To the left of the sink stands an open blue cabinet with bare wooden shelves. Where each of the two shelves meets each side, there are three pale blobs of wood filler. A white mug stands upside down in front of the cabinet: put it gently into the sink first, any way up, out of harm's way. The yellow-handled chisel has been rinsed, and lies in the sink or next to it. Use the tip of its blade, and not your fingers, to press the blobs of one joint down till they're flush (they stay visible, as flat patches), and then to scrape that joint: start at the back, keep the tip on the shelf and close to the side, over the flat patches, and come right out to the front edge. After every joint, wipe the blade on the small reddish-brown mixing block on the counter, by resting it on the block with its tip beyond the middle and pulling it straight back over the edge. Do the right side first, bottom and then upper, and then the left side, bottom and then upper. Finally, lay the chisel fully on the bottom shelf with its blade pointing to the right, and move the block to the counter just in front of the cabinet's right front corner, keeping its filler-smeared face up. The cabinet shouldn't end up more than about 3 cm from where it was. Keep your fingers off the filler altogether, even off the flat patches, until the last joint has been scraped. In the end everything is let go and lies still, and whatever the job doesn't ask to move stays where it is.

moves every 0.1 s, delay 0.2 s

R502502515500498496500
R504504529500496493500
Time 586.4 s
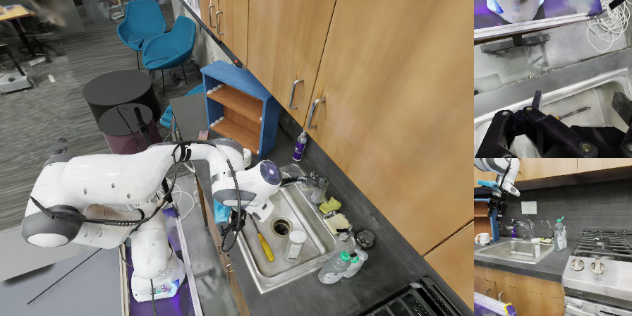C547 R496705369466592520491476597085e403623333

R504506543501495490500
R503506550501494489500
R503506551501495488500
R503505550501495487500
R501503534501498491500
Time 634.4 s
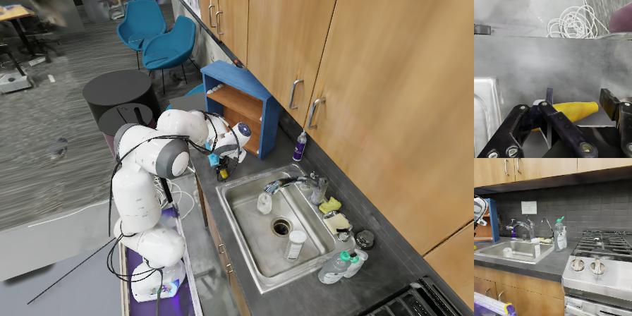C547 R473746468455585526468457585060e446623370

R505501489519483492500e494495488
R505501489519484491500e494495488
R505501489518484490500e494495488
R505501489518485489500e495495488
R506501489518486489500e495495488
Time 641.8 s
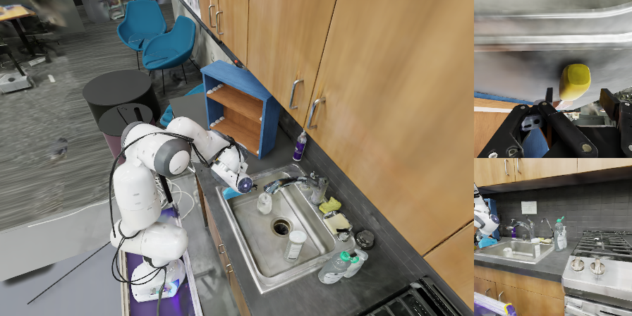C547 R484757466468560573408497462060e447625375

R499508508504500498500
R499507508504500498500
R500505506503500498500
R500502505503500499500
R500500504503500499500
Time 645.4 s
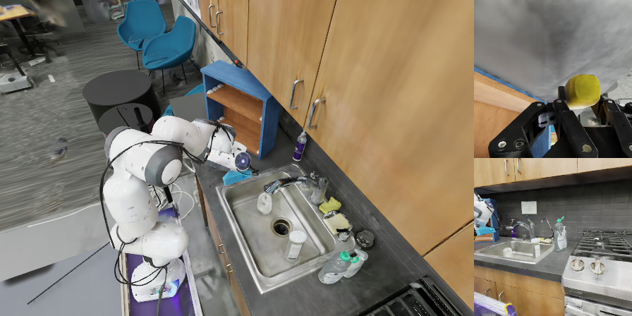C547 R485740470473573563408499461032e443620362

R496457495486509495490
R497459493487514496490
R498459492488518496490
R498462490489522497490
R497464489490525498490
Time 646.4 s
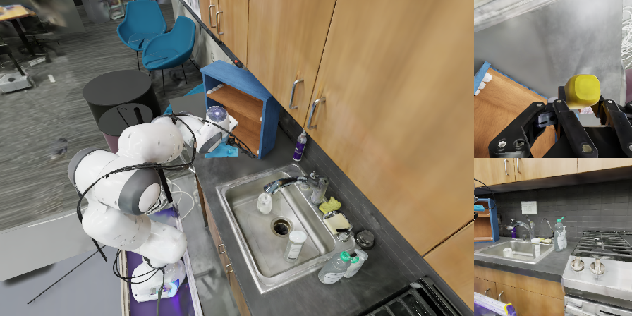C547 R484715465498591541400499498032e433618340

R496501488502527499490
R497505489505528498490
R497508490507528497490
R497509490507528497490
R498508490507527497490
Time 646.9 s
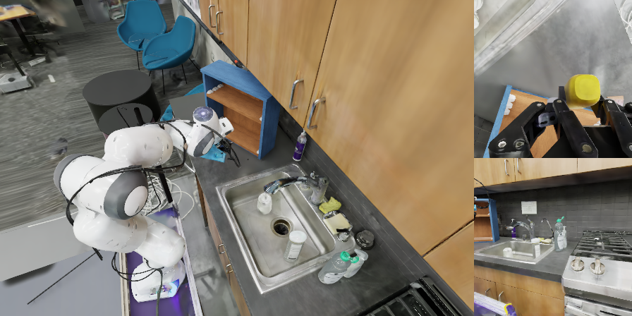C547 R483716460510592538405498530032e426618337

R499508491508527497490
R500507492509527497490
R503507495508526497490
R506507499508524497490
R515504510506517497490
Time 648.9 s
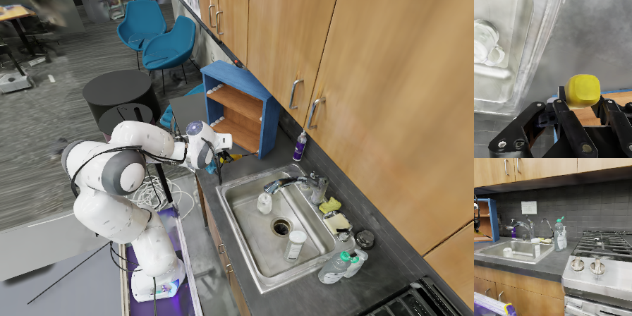C547 R494729460533587536432496574032e422618352

R505495508
R505495508
R505495508
R505495508
R503496507
R501497505
R499499504
R498500502
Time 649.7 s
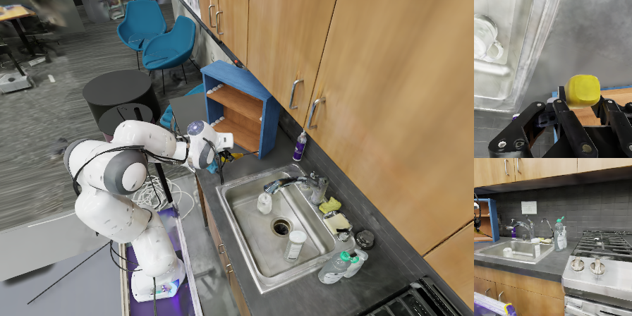C547 R496728462534587537432495573032e423618352

R497500501
R497500500
R497500500
R497500500
R497500500
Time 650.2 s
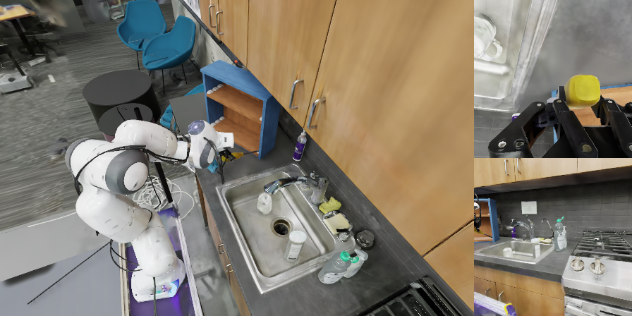C547 R496728462534586537432494573032e424618353

R497500500
R498500500
hold
hold
hold
hold
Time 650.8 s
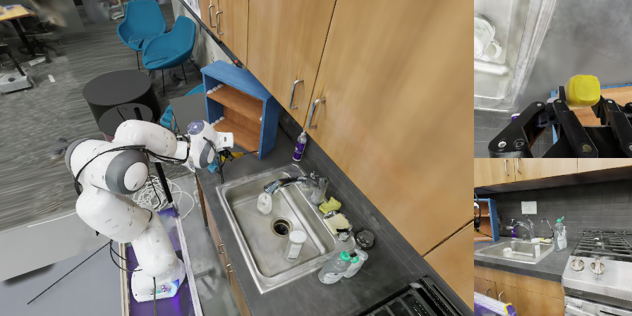C547 R496728463533586538432494573032e424618353

R500504499
R500508499
R502511499
R505513498
R506511498
R508509496
R510507495
R510505494
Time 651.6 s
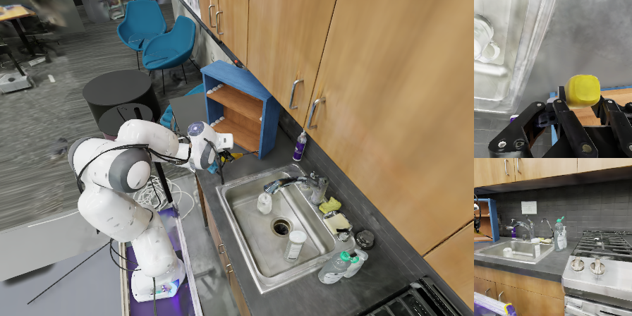C547 R495730463533586538432494573032e426618354

R511505496
R513506497
R512506498
R510505498
R509504498
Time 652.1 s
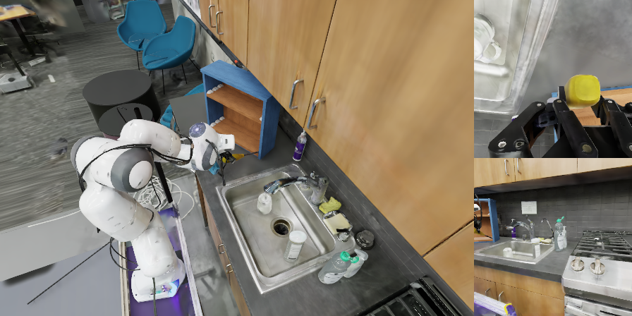C547 R497731463534586538432494573032e426618355

R509503498
R509503498
R509503498
R508503498
R507502498
R505501499
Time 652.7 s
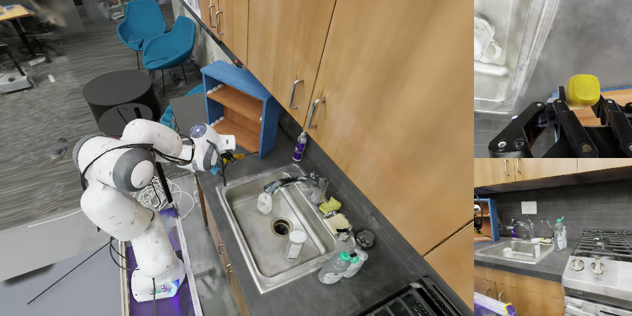C547 R498731463533586538432494573032e427618355

R503500499
hold
hold
hold
hold
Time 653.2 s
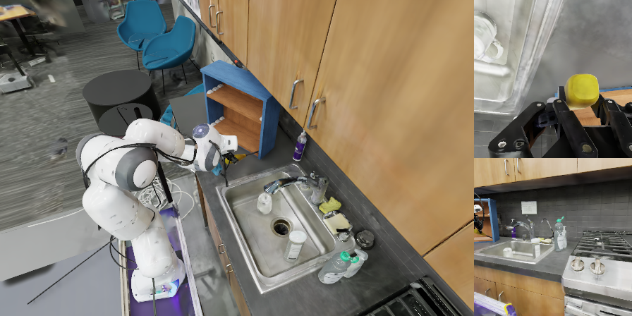C547 R500732462533586538432494573032e429618356

R495492503
R492485506
R495483511
R497483514
R498486515
R498489515
R497494513
R498499510
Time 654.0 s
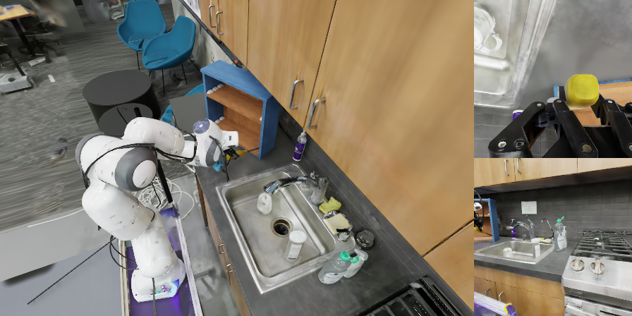C547 R501727466534586538433494574032e429618356

R499504508
R500506506
R501507506
R499505507
R497503507
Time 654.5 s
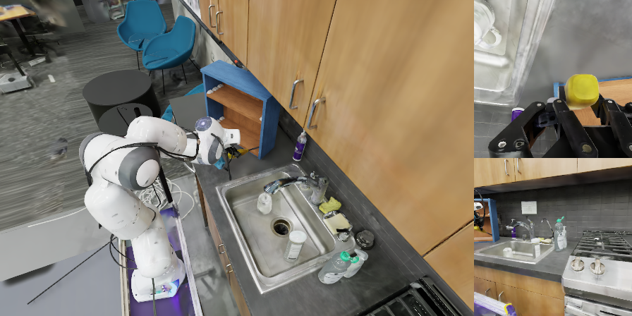C547 R504728467534586537432495573032e431619357

R496501507
R495500506
R495500506
R495500505
R496500504
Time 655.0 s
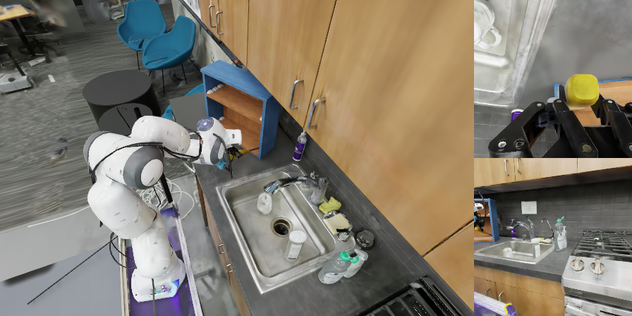C547 R504728468534586537432495573032e432619358

R497500502
hold
hold
hold
R500504500
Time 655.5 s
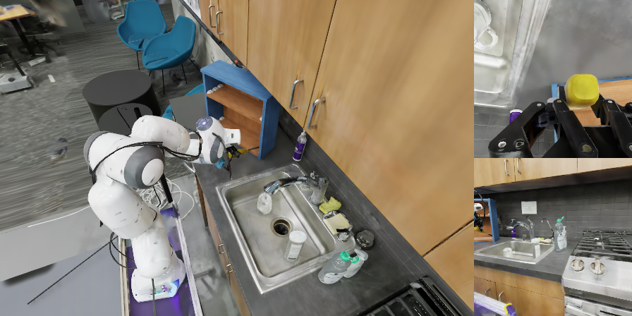C547 R503728469534586538432494573032e433619359

R500507500
R501511500
R502512500
R502509501
R504507500
R507505499
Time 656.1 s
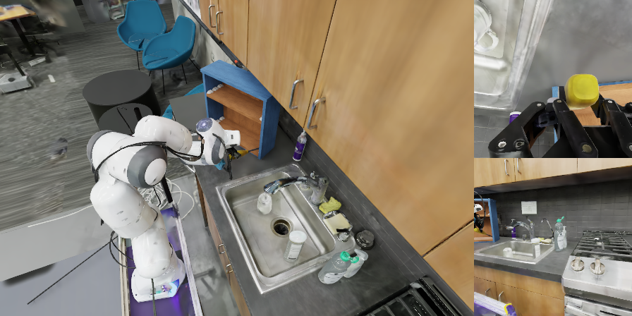C547 R503731469534587537432495573032e434619359

R506503499
R507503501
R508503502
R507503503
R505503502
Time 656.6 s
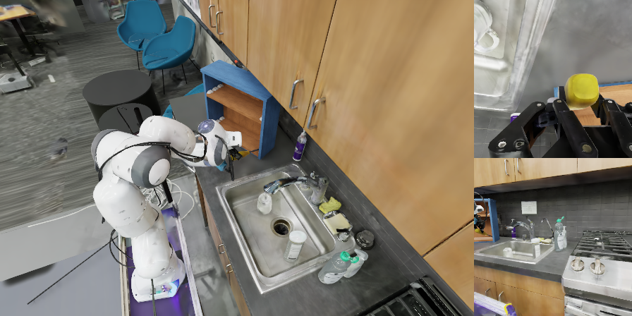C547 R505732469534587537432495573032e437619360

R503502501
R502501500
R502501499
R502501499
R501501499
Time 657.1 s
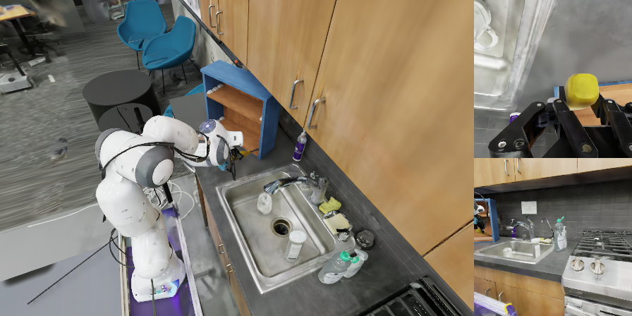C547 R506733469533587537432495573032e438619361

hold
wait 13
R496493502
R491487506
R495484512
R498482516
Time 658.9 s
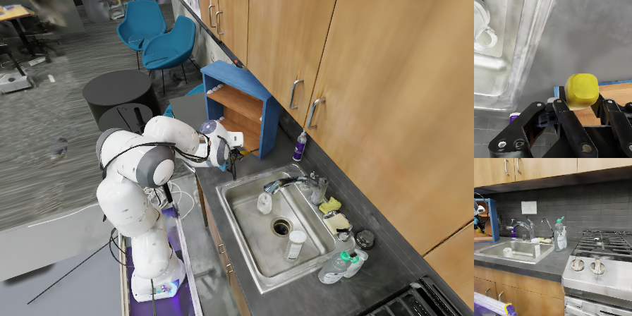C547 R506733470533586538433494574032e439620361

R501483518
R503486519
R501489517
R501495515
R502500513
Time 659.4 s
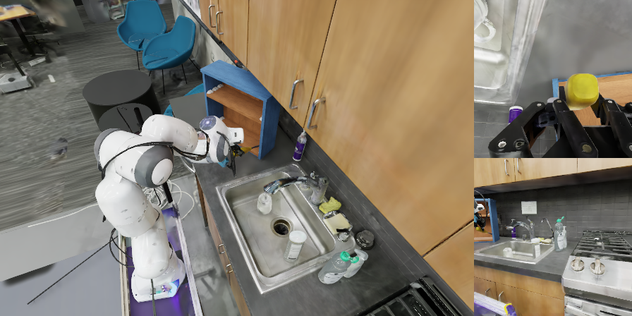C547 R507728472535586538433494574032e438619361

R503504512
R505505512
R507505511
R506502511
R504500510
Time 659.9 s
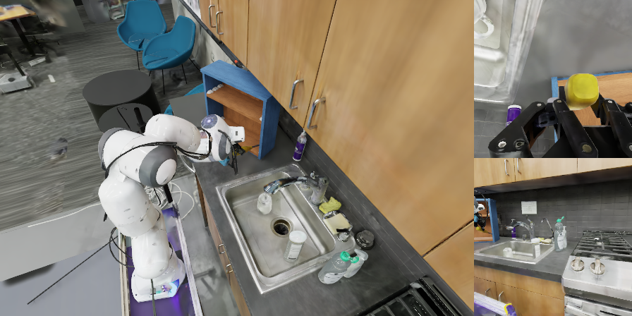C547 R508729474534586538432494573032e440620361

R502499509
R501498508
R501498508
R501498508
R501498507
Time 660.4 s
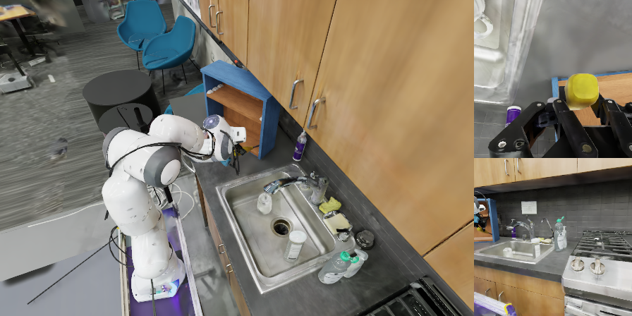C547 R509730474534586538432494573032e443620362

R499499506
R498500504
R498501502
hold
hold
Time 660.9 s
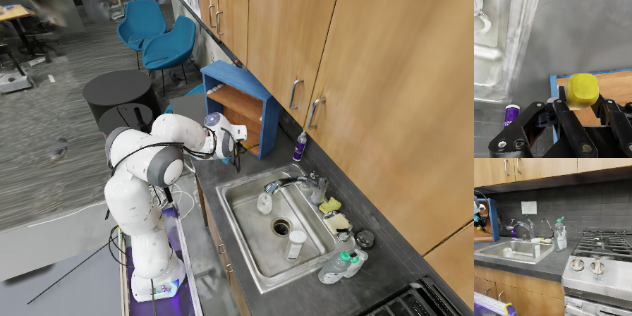C547 R510729477533586538432494573032e444621363

hold
hold
R500503499
R500506499
R501510499
R501512500
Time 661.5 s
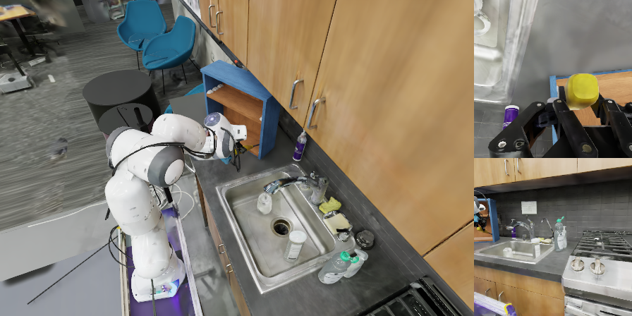C547 R510730476534586537432495573032e445621363

R503510500
R505508500
R507505502
R508503504
R510503506
